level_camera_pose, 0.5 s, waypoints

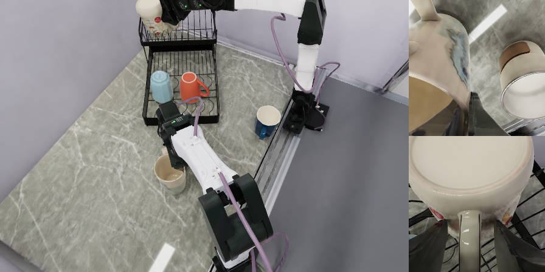R -130 552 803, -79 38 48, 49 -10 87, 41. L -72 741 329, -9 97 22, 96 2 30, 8. Camera 862, -1 86 51, 100 1 0
R467638451421538548549490587041 L482685332491597522596502530008

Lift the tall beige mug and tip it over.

R476639444422546542545496589045 L481659340494579560576464555000
